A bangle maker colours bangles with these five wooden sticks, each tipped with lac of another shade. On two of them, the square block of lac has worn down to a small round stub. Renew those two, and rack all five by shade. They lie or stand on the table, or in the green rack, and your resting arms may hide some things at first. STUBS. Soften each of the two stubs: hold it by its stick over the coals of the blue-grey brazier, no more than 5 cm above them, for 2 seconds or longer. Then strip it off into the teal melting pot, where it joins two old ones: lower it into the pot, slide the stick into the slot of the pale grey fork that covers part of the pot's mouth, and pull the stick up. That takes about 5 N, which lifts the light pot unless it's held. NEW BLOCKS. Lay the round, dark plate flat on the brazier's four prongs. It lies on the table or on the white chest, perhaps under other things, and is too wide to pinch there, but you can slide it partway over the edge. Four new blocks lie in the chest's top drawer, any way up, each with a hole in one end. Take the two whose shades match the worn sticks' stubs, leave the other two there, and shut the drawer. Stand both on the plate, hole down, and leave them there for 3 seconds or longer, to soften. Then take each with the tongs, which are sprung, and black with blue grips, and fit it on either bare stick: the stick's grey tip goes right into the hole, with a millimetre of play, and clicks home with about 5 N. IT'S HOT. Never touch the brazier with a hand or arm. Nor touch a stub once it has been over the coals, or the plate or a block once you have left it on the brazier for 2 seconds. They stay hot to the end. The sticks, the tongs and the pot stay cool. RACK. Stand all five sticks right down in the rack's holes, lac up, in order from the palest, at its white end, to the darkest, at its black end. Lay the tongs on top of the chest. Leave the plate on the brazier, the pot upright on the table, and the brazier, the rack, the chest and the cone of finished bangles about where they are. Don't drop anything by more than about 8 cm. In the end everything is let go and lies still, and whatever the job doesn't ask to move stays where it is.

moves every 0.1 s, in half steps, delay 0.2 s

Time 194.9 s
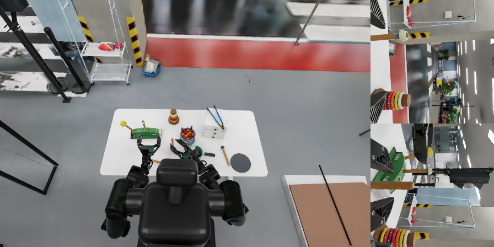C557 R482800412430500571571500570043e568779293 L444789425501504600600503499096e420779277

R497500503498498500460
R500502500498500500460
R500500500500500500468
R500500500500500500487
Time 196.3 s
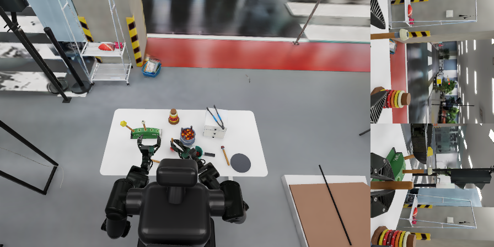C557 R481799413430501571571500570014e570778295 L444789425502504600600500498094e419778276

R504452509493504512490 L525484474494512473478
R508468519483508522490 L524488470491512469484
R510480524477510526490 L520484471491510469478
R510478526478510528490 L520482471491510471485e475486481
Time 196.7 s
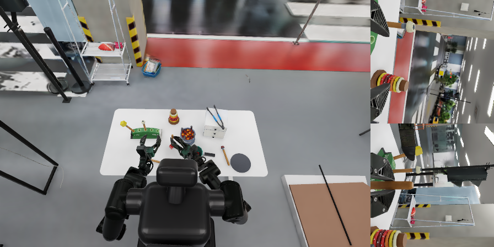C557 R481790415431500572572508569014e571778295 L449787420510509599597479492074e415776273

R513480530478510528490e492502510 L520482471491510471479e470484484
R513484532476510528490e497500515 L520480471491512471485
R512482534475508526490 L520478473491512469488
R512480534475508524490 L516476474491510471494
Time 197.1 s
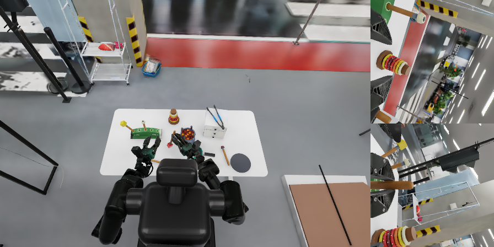C557 R483787420436500577572535560014e568779295 L453784414521513597589456487051e411774269

R514478536477510524490 L512470481492508473500
R514480536477510526490 L507464486492508475500
R514482536475510526490e500498525 L499462494497504480500e480492503
R517484537475510524490e507494531 L494466501499502486500
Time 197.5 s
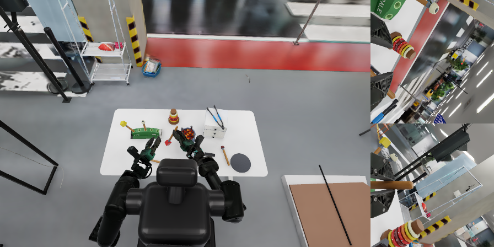C557 R486784426441504580567558546014e565779298 L457779409531514594576437484043e410772266

R514486534476508522490 L498482500499502494500
R512486532475510524490 L499490502
R512484532473510525490
R512486532473508525490e503494532
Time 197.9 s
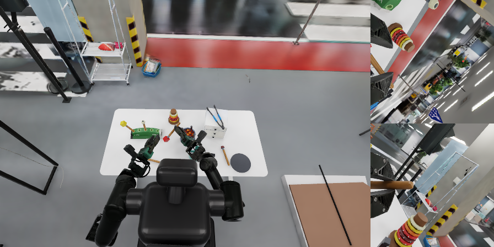C557 R488782433445509583557577529014e564779303 L457774409534512593570430484043e407771267

R511486530475508524490e512490536
R508490527474508522490
R498490519473506525490
R495490515473506525490e498494525
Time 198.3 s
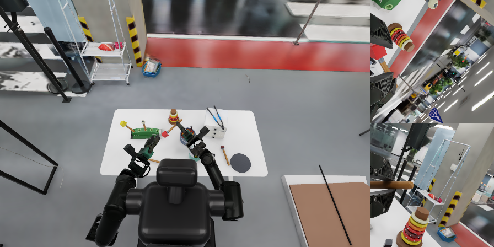C557 R490780439448517584542590508014e562778308 L457773409534512593570430484043e407771267

R490494509473504525490e508492525
R482498500474500522490
R476502493472500523490
R475504489470500523490
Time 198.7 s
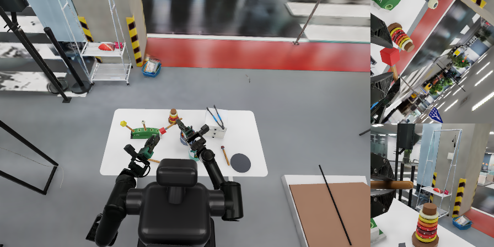C557 R489779441447524581524596487014e561778312 L457773409534512593570430484043e407771267

R472506486470500523490e503496512
R472508484470500523490e511494514
R466508477472498521490
R463506474472498523490
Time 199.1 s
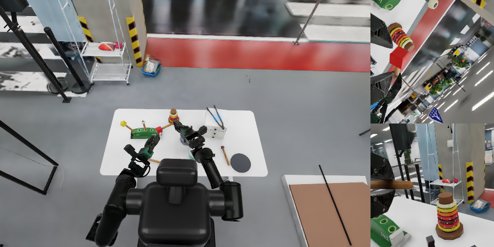C557 R483781438442532575507594465014e557778313 L457773409534512593570430484043e407771267

R463508474472498523490e497498505
R470510478474498520490e510496510
R478504485484498510490
R483500488488498509490
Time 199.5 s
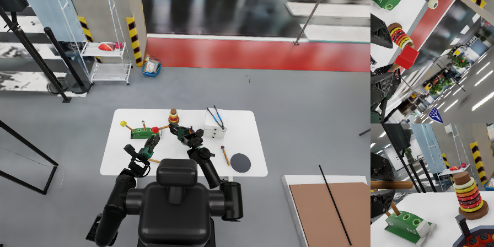C557 R476783433435537567493584446014e556777314 L457773409534512593570430484043e407771267

R480500486488498511490e515494511
R487504489488500509490e526492515
R490502490491498504490
R488498493495498505490
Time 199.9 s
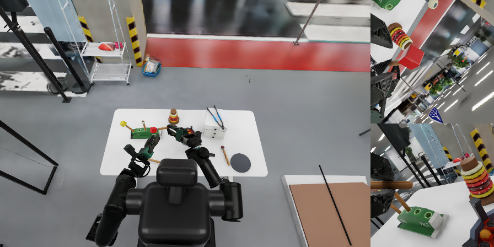C557 R473784430432539562487577438014e557777315 L457773409534512593570430484043e407771267

R488500493493500506490
R490502490489500507490e522490515
R492502492491498506490e531488519
hold
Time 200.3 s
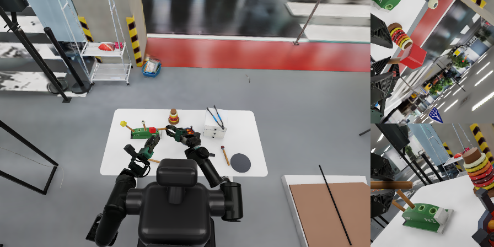C557 R470785428430539560484572433014e558776316 L457773409534512593570430484043e407771267

hold
hold
hold
L503502514500502498500
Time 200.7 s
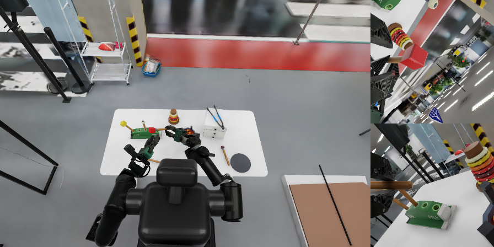C557 R470785428429540558483571431014e562775318 L457773409534512593570430484043e407772267

L509506529501502496500
L509510539501502496500
L509510537499502494500
L507506531
L504502518
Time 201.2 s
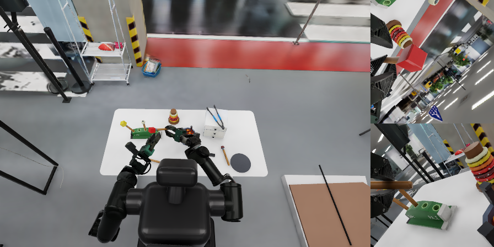C557 R470785428429540558483571431014e562775318 L459775414535511593568429483043e408774272

L505502513
L506504515
L506504515
L503504514e494502518
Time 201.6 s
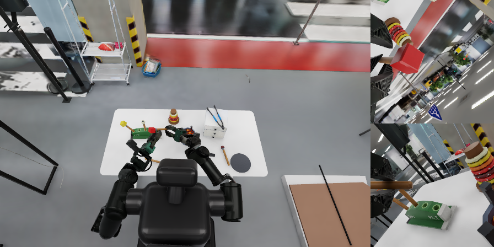C557 R470785428429540558483571431014e562775318 L460775418536511593567428482043e409775276

L503506514e494500518
L506506515
L503504512
L499502506500500498460
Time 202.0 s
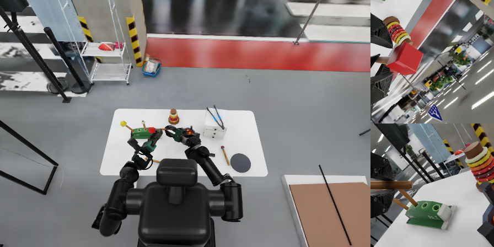C557 R470785428429540558483571431014e562775318 L461775421536511593567428483043e409776279

L499502502500500498460
L500502500500500498468
L498502500500500500486
L498502500500500500486
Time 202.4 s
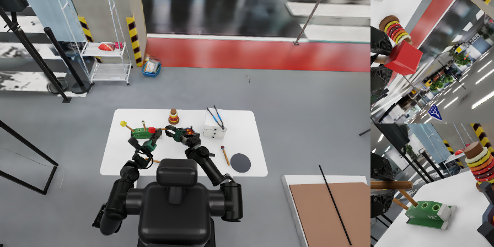C557 R470785428429540558483571431014e562775318 L461776422536511593567428482015e409776281

L498502500500500500486
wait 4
R498500500500500500529
R498500500500500500529
R500500500500500500525
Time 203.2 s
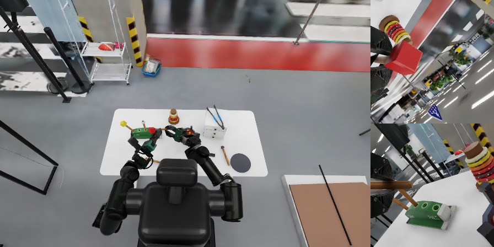C557 R470785428429540558483571431015e562775318 L461776422536511592567428482015e409776281

R500500500500500500510
hold
hold
hold
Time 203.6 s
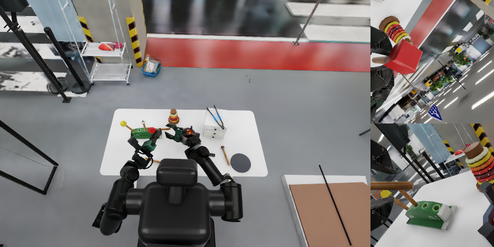C557 R470785428429540558483571431041e562775318 L461776422536511593567428482015e409776281

hold
R512494489
R524488480
R540480468
R549476462e553496471
R554492469506492488500e569484486 L498498490
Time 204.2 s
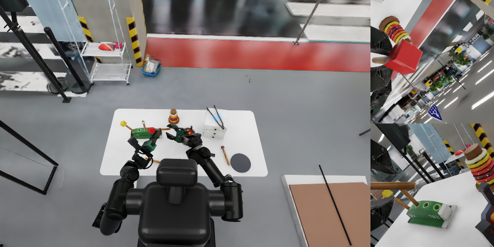C557 R473783425429540558483571431041e565775316 L461776422536511593567428482015e409776280

R559508478513482476500 L493496479
R566518485512480473500 L489496478
R571522488512480471500 L489498480
R548516493508488482500 L493498487
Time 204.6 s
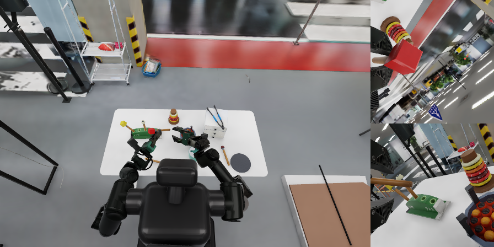C557 R483782419428544554497575434041e577772314 L461776419536511592567428482015e408775279

R549518497508490482500 L485510506495502505490
R557524489509484477500 L472522521491504512490
R552520494506488480500 L472516521493502512490
R546518496506490482500 L466520528491502514490
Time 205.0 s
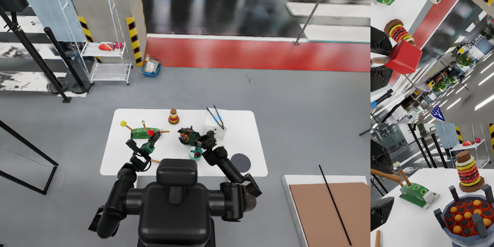C557 R494786416430551549516579440041e587767314 L459777418537515592568429483015e405774278

R547518491508486480500 L460534538486504520490
R556524493507488478500 L449532545486502520490
R558522493507486478500 L448526543486502520490
R559524490507484478500 L442528542485502522490
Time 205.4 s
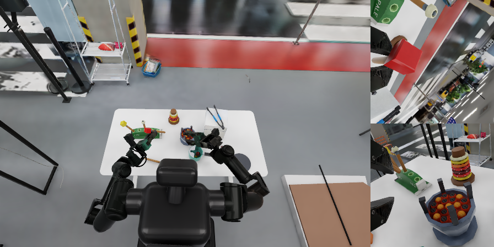C557 R503790415433559545532578446041e595761314 L452784424537527589576436488015e399771286

R556522495508488480500e522478497 L443520540486502520490
R558524493507488478500e522480497 L440516532486504520490
R563526488507484476500 L432516526483504522490
R558520493506488480500 L439510522486502520490
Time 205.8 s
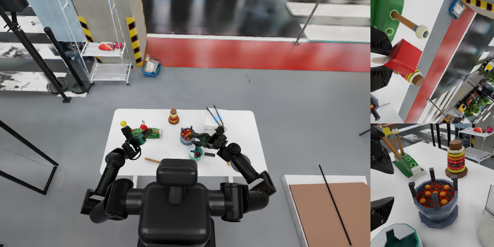C557 R514795413438566542549575455041e601755314 L442790430535543583584446493015e392767297

R552516496506488482500 L439496520490502517490
R554520492506486480500 L434494515486502520490
R558520493507486478500 L422488520487500522490
R559520490507486478500 L432482534490498521490
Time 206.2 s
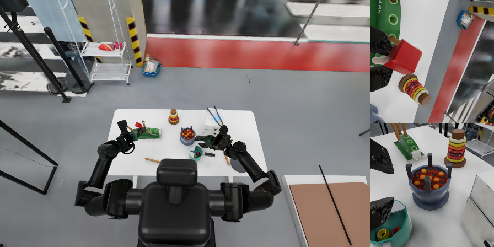C557 R525799410443573539564568464041e606750314 L430792433530557577591458496015e385760306

R563520490505484478500 L437482545492494520490
R558518493505486478500 L451482544495494515490
R560518494505486478500 L466486539497496513490
R563520490505482476500 L475494533496498511490
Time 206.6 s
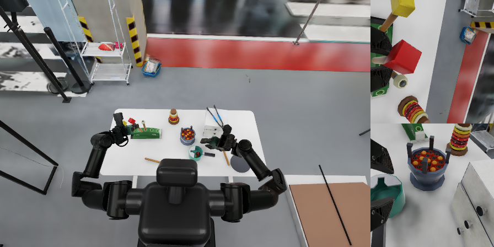C557 R537803408451580536577558475041e610744314 L416790440519566573596472500015e382753316

R556516493504488481500 L485496524497498507490
R554512494506486480500 L497504513
R563518490505482476500 L503514505
R554514494504488481500 L504516501
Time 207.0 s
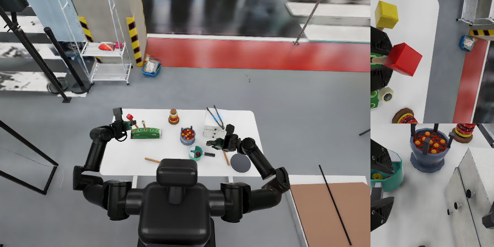C557 R549807406460585534588546487041e612740315 L411789445513569572598479503015e383750322

R552514494503486479500 L504516499
R561518490502480475500 L504518501
R548510495502488481500 L504516501
R546512496502488481500 L502510500
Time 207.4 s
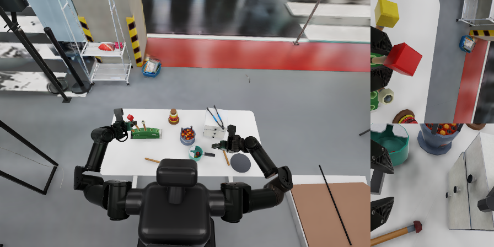C557 R560811404470590532595532499041e614737315 L412792445513568572598479503015e383751322

R548518493501484479500
R544512496502488481500
R536510498500490484500
R528512498501488485500
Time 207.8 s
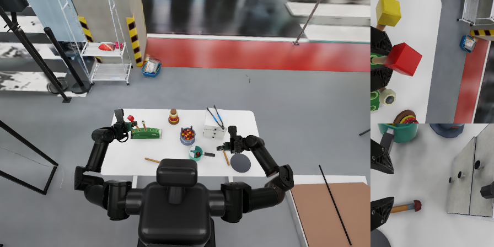C557 R570814403481593531598517509041e614735316 L412793445513569572598479503015e384752322

R520510499502490489500
R516508498500494492500
R514506499500494492500e495506505
R508502500499496494500
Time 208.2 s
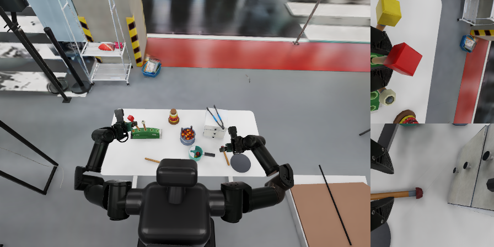C557 R576817402488594530598508516041e614734317 L412794445513569572598479503015e384752322

R504504499499496496500
R511506502501496494500
R512508499500494492500
R506506499501494494500
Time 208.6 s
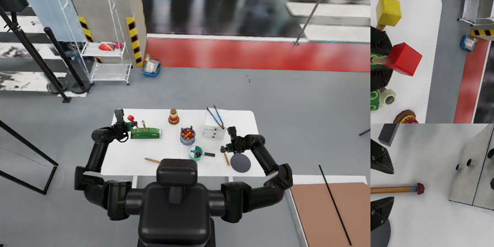C557 R579818402491595530598503519041e614735318 L412794445513569572598479503015e384752322

hold
hold
hold
hold
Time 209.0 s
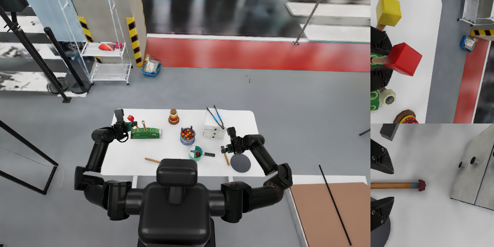C557 R580819402494595530598500521041e613735318 L412794445513569572598479503015e384752322

L500502500
L498504500496500501490
L500510500
L502510501
L504510501
L504514499
L504516499
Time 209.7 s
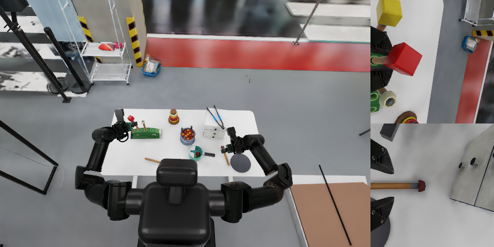C557 R580819402494595530598500522041e613735318 L412795446513570571598479503015e384752323

L503514497
L502508500
L502504500
hold
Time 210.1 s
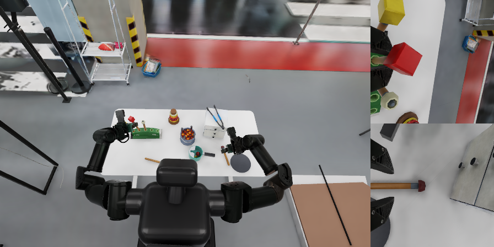C557 R580819402494595530598500522041e613735318 L412797446513570571598479503015e385752323

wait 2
L504512499500500500506
L506522499
L506518499
L504514499
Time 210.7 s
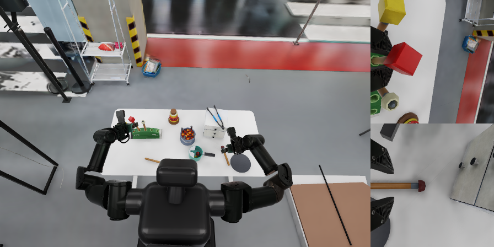C557 R580819402494595530598500522041e613735318 L413799446512570571598479503015e385753323

L504516499
L506518499
L504514499
L504512499
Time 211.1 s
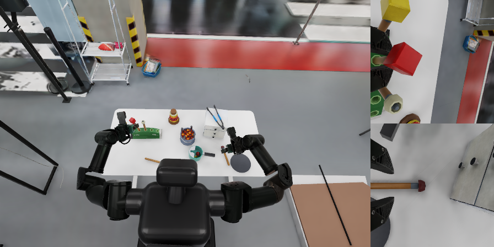C557 R580819402494595530598500522041e613735318 L413802446512570571598479503015e386754322

L504514499
L504516499
L504510499
L502504500
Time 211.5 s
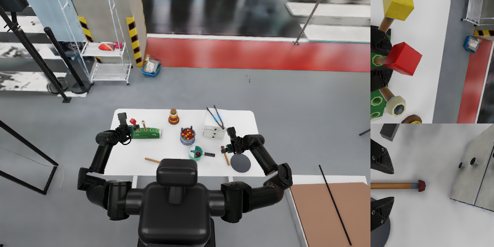C557 R580819402494595530598500522041e613735318 L414804446512570571598479503015e386755322

hold
hold
R499516504 L502502500500500500517
R498530511 L502502500500500500517
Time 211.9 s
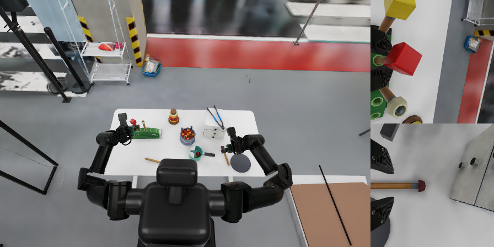C557 R580819402494595530598500522041e613735318 L414805446512570571598479504015e387755322

R494542512 L499490488500500500514
R496544511 L495478479500500500506
R497528507 L493482485
R499518502 L493484485
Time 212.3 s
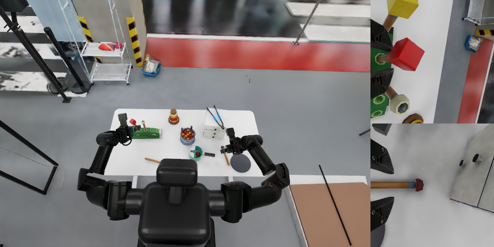C557 R580825404494595530598499522041e612737319 L415804444513570570598479503030e386755321

R499516504 L496482481
R497516505 L492478481
R497514503 L493482485
R499510502 L493488489
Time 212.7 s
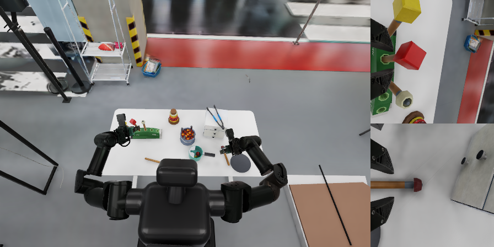C557 R580829405494595530598499522041e610739320 L414801441513570570598479503031e384754318

R499510502 L496490491
R499514504 L496490491
R499516504 L495488489
R499516504 L495488489
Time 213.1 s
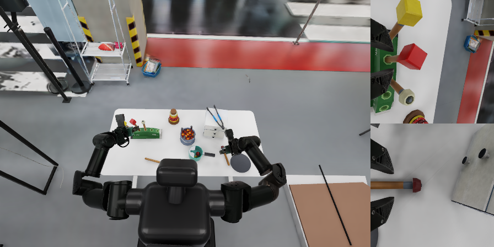C557 R579831406494595530598499522041e609740321 L413799438513570570598479503031e383754316

R499510502 L496492493
R499504502499500502460 L497496497
R500502502500500502460 L498498499
R502502501500500500469 L498498499
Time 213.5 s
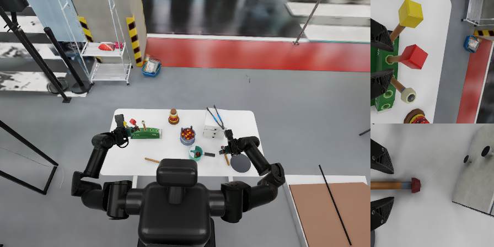C557 R579833406493595530598500522037e609741321 L413797437513570570598479503031e382753315

R500502498500500498487 L498498499
R500502498500500498487
R500502498500500500487
hold
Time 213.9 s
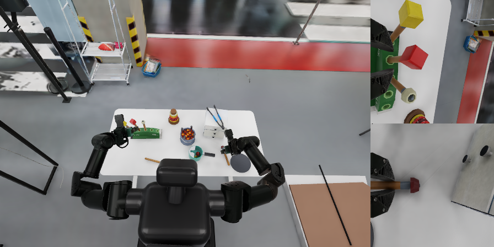C557 R579833407494595530598500522014e609741322 L413797437513570571598479503031e382753315

hold
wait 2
R500484498 L515500494505504503500
R500464498 L532500487512508506500
R501448506 L554502477517514510500
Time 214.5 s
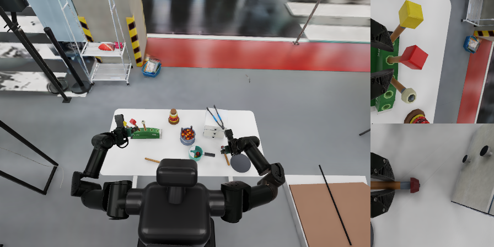C557 R579833406493595530598500522014e609741321 L413797437512569571598480503031e381753314

R503444512 L567504468519516512500
R503460512 L555506473512514507500
R489470523511498504490 L552506469512514507505
R474474531520494508490 L555496471519514512505
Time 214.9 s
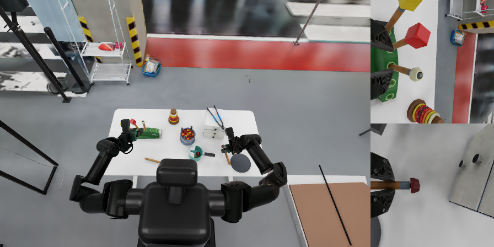C557 R579825406493596529598500522014e610739321 L423796433514561578599487492031e381756307

R475480524520494506490 L560504466514514509500
R469480524520496506490 L559504464514514507500
R454474533527494508490 L561498463519516510500
R460476530523494509490 L559502464514514507500
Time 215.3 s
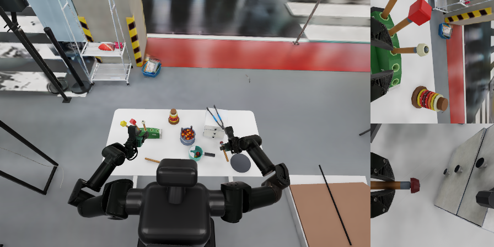C557 R574821411489591540597501525014e612738318 L432795428517553583598496483035e381757301

R459476526521494510490 L559502462514514507500
R452468534527496508490 L561496461519516510500
R453472527523496509490 L558502460514514507500
R452472523521496510490 L557500460514514507506
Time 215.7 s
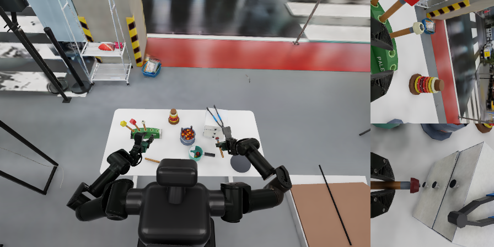C557 R565816418481582555596502529014e613738314 L443793422521542588596507473036e380757296

R450462532525498511490 L559494462518514508506
R445462529523498511490 L558498460516514507500
R444462517520502514490 L559496462514514507500
R443454511519506518490 L560492466514516509500
